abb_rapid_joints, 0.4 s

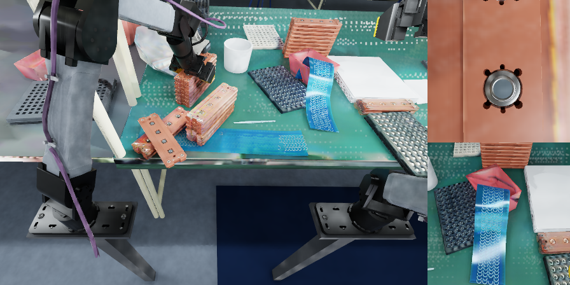R joints -18 52 65 -47 -14 -9, 274 -356 324, 84 -2 -54, -2 -100 0, 93. L joints -24 124 96 -34 2 2, 476 88 75, 41 -22 -88, -45 -89 1, 88. Camera -178 43 498, 64 -3 -77, -1 -100 3
T_ROB_R: MoveAbsJ [-17.7,51.7,64.9,-47.2,-14.1,-9.2], vmax, fine, tool0;
T_ROB_R: g_MoveTo 93.0;
T_ROB_L: MoveAbsJ [-24.5,124.3,96.0,-33.6,1.7,1.8], vmax, fine, tool0;
T_ROB_L: g_MoveTo 88.2;

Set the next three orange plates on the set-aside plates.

T_ROB_L: MoveAbsJ [-24.8,124.2,95.8,-33.2,1.0,1.8], vmax, fine, tool0;
T_ROB_L: g_MoveTo 85.2;
